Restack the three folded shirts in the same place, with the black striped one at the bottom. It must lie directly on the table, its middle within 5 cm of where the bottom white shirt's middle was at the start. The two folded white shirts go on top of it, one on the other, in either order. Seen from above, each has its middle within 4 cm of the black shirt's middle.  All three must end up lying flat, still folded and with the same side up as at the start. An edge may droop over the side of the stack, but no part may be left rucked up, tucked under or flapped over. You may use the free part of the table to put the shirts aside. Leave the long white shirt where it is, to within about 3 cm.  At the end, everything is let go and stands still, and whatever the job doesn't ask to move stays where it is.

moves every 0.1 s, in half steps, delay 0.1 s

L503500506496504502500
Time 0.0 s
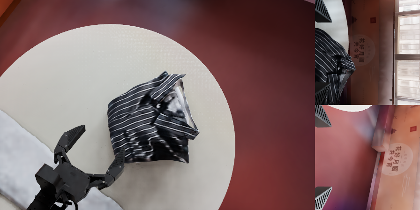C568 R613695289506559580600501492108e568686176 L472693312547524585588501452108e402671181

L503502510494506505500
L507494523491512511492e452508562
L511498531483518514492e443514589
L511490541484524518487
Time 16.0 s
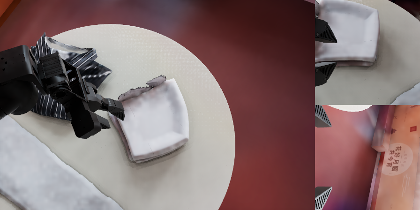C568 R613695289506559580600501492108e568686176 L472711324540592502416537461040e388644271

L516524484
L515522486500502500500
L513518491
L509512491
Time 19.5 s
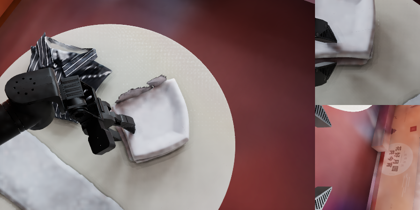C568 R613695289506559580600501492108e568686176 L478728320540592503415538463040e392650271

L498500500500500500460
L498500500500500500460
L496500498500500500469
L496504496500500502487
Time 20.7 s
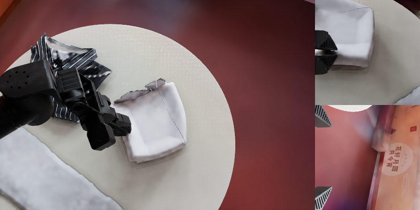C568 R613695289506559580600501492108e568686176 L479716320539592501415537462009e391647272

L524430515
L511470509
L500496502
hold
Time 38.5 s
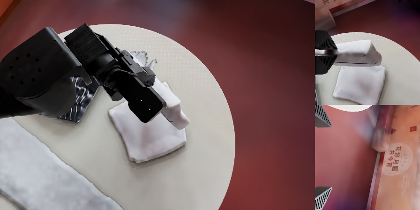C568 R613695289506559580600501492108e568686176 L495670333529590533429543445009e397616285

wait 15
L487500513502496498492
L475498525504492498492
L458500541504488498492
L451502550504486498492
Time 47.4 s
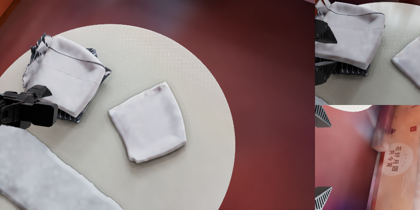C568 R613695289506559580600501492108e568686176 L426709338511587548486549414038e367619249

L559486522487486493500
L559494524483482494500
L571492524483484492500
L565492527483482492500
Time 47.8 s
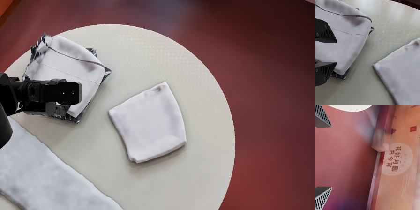C568 R613695289506559580600501492108e568686176 L439707340511592538498539408039e375624262

L567494527483482492500
L565494525485484494500
L563494525483482494500e564530555
L569494525481482492500e572530554
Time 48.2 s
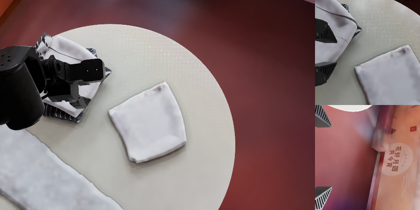C568 R613695289506559580600501492108e568686176 L452707344511596527512526404039e386629275

L567498523483482492500
L563500521483482494500
L567496525481480492500
L565494523481482492500
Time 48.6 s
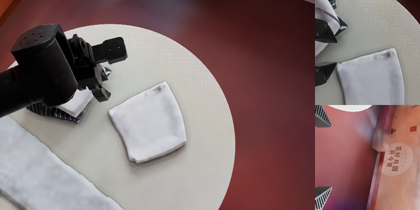C568 R613695289506559580600501492108e568686176 L466707348513598515524512404039e401633285

L563498523483480492500
L565502523481480494500
L557504520483484494500
L538526520489488495500
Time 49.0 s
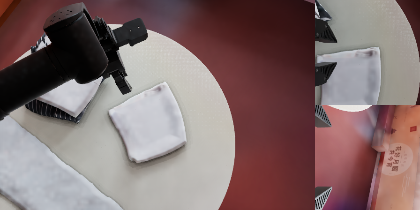C568 R613695289506559580600501492108e568686176 L480707351517598504536497407039e417635291

L526546515492490497500
L517538506494494499500
L505534506
L497536508
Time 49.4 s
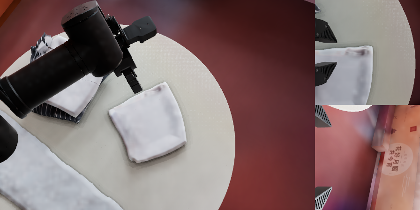C568 R613695289506559580600501492108e568686176 L485713353520598500541491409039e426637293

L496540502
L496530502
L498524504
L498518504
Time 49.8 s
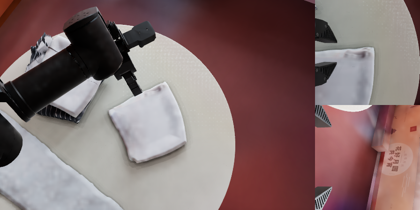C568 R613695289506559580600501492108e568686176 L485720354520598499541491409039e427640292

L498516504
L498514504e506496501
L498516504e506496501
L496516504
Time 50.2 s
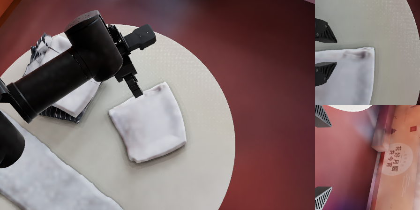C568 R613695289506559580600501492108e568686176 L485723354520598499541491409039e428640292

L496512504
L500506500
L498504500
hold
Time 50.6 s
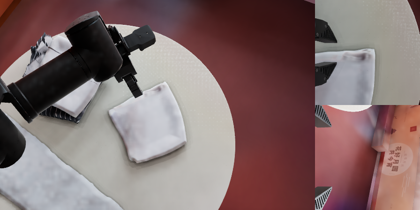C568 R613695289506559580600501492108e568686176 L485725355520598500541492409039e428640292

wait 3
L500504500
L500508500
L500512500500498500500
L500514500
L500512500
L502510502500498500500
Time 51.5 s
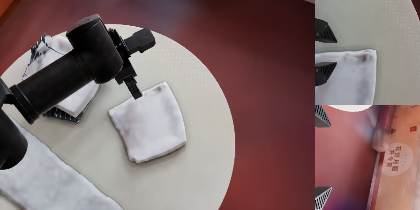C568 R613695289506559580600501492108e568686176 L484728354519598500542492410039e429642292

L500512502
L502510500
L500512502
L502512502
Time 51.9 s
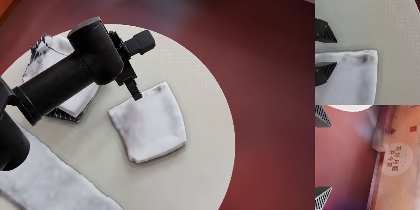C568 R613695289506559580600501492108e568686176 L484730355519598500543492410039e429643292

L500512502
L498512502
L500512502
L500512502
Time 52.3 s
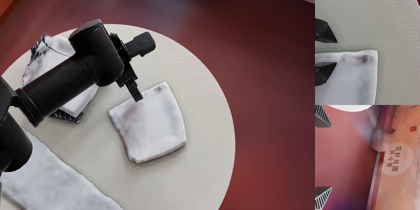C568 R613695289506559580600501492108e568686176 L484732355519598500543492410039e430644291

L500512502
L498512502
L500512502
L500500500
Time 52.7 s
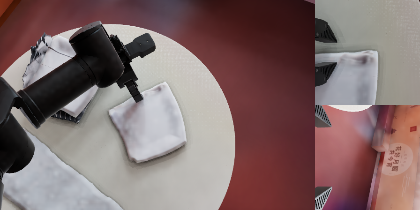C568 R613695289506559580600501492108e568686176 L485734355520598500543492410040e431644291

L500500500
hold
hold
L498500500500500500460
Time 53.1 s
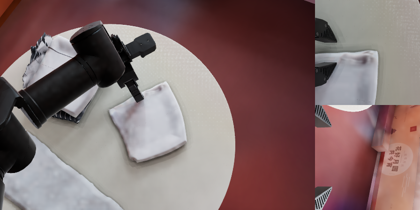C568 R613695289506559580600501492108e568686176 L485734355519598500543492410041e432644291

L498500500500500500460
L498500502502500500469
L492504503502500502488
L500500500500500500500
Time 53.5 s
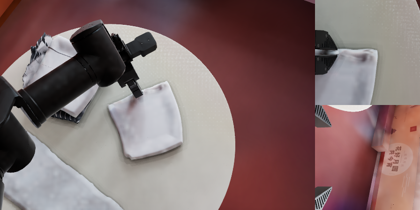C568 R613695289506559580600501492108e568686176 L486733355520598500542492410010e432644291

L500500500
hold
L500500500500500500514
hold
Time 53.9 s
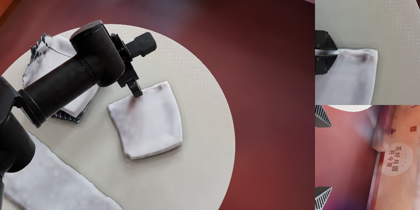C568 R613695289506559580600501492108e568686176 L486733355520598500543491410010e432644291

L500500500500500500496
L500500500500500500492
L500486498500496500484
L501472494500492498490
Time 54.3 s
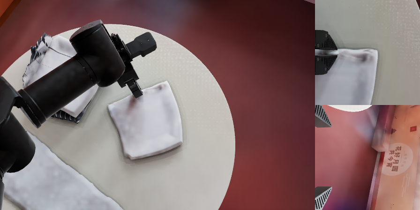C568 R613695289506559580600501492108e568686176 L485733355520598500543491410010e431644291

L509442487501482494491
L512418483501476492491
L518400480501474488491
L518394480501472488491
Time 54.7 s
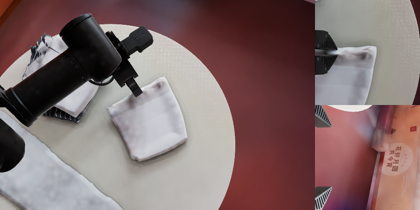C568 R613695289506559580600501492108e568686176 L486719351523597504557490418010e425642291

L516392480499470488491
L506384485501468490491
L504370485501462490491e452448503
L504358479501458488491e439450495
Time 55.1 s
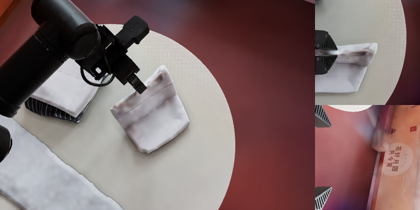C568 R613695289506559580600501492108e568686176 L489707347527596506567486427010e420638291

L488348483500454486491e420448485
L468344483499448488491e403446475
L427354492497446488491e387448462
L397370495495448489491e380452449
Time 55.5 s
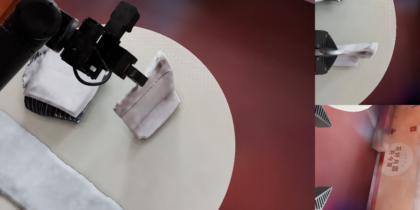C568 R613695289506559580600501492108e568686176 L489688345533594513578481441010e410632289

L388410506495458492491e402464450
L413452514500476496491
L447474508500488496491
L439482517502492496491
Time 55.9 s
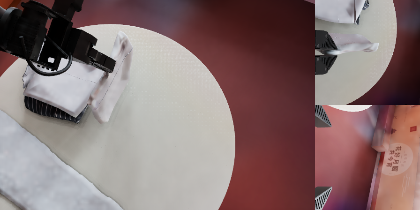C568 R613695289506559580600501492108e568686176 L470673346533593518589476462010e393625282

L436490523502496498491
L442494524
L446500524
L441504527
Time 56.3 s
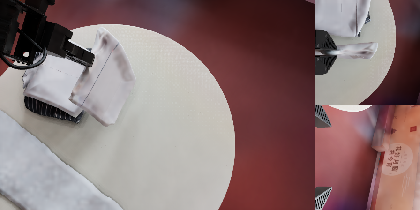C568 R613695289506559580600501492108e568686176 L458673349533592519590476464010e390624279

L444506524
L446510524
L444514524
L452512521e496488496
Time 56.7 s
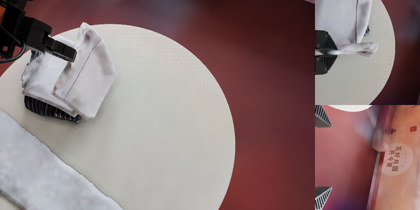C568 R613695289506559580600501492108e568686176 L446676354532593520590476464010e390624279

L456516521e491486495
L446526524
L456524519
L458526517
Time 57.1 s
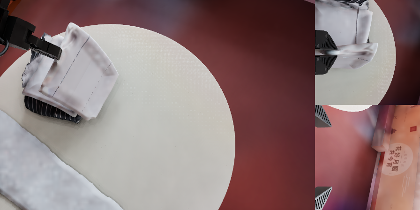C568 R613695289506559580600501492108e568686176 L436681359533592520590476465010e389623278

L454536519
L458534517
L461538514e493490495
L456546517e496492496
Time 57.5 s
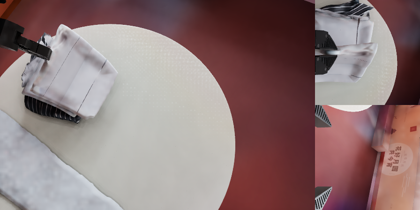C568 R613695289506559580600501492108e568686176 L428688362534592520590474464010e388624278

L451542515
L457544515
L458548517
L463544512
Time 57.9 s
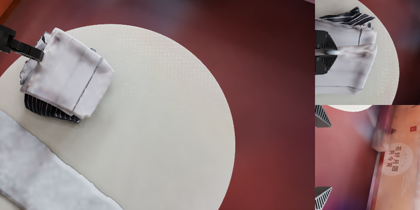C568 R613695289506559580600501492108e568686176 L419697366534592520590475464010e388624278

L467542510
L471540511
L471538509
L477532507
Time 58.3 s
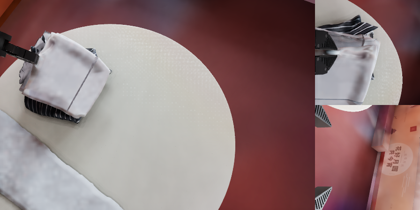C568 R613695289506559580600501492108e568686176 L413705368534592520590475465010e390626279

L483526506
L487522506
L488518503
L492512503
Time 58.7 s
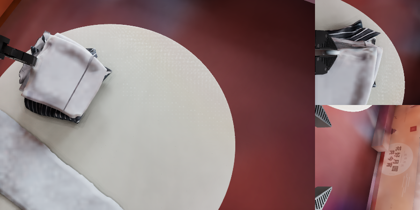C568 R613695289506559580600501492108e568686176 L410710369534592520590475465010e392627280

L490510503500498500509
L490512503
L490510503
L496502500500500500514
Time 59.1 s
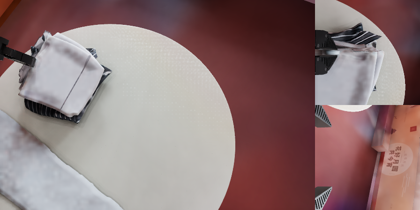C568 R613695289506559580600501492108e568686176 L408712370534592520590475465010e392628281

L500496500500500500509
L500494500500500500511
L500494502500500500506
L500494502
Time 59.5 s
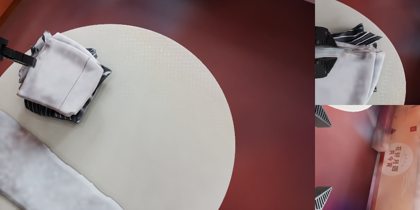C568 R613695289506559580600501492108e568686176 L408712369533592520590475466021e393628281

hold
hold
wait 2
L498494500502504502500
L496490502504508504500
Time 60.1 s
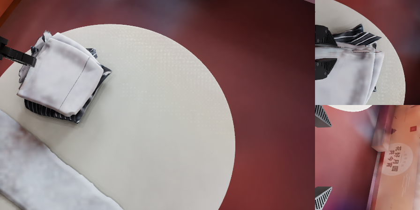C568 R613695289506559580600501492108e568686176 L407711370533592520590475465024e392628281

L494480505509518509510
L492474505514524515510
L492474505516528516513
L489480505516530516509
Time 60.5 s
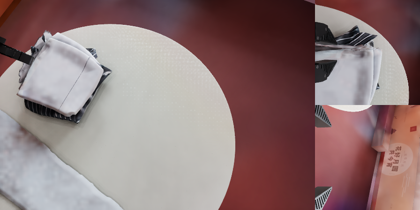C568 R613695289506559580600501492108e568686176 L405707371528593524586487450034e389626278

L485492508516532516506
L481500510516532516500
L479506510516530516500
L477508511516530516500
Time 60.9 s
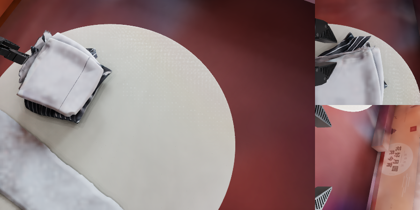C568 R613695289506559580600501492108e568686176 L402705373523593529574502433039e385625275

L475510509516530518500
L475512509516530518500
L477512509514530517500
L475512509514530517500
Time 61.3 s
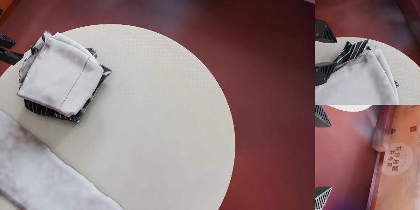C568 R613695289506559580600501492108e568686176 L397707376518592535556520420039e382626272

L473512509516528516500
L473512509516528518500
L481518506516528518500
L488520503516530516500
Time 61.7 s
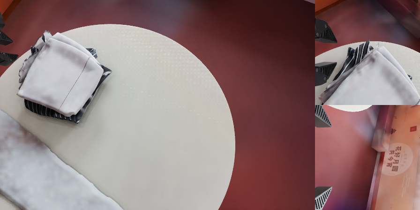C568 R613695289506559580600501492108e568686176 L393708378515589543535536413039e381627270

L494528497514530517500
L496530496514528519500
L502532496516528518500
L504530496516530516500
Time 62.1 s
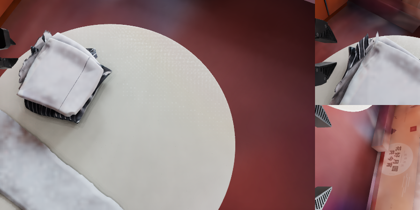C568 R613695289506559580600501492108e568686176 L392713379514586550510549413039e380628269

L503530494514528515500
L500526496512524515500
L502520496509518511500
L502516498507514509500
